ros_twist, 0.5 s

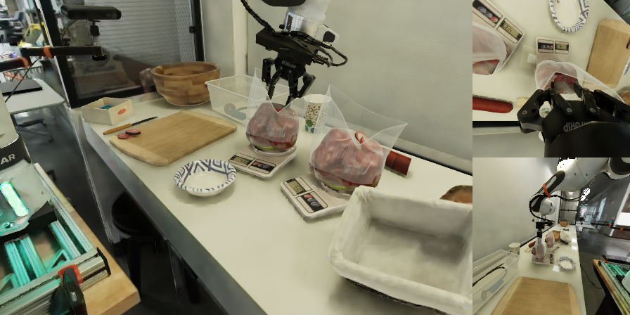R 615 -161 165, -9 25 -96, -21 94 27, 55. Camera 1 -667 416, 59 66 -47, 73 -68 -3

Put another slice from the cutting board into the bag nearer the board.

twist: {linear: {x: 0.000, y: 0.001, z: 0.001}, angular: {x: 0.00, y: 0.00, z: 0.00}}
gripper: {position: 0.059}
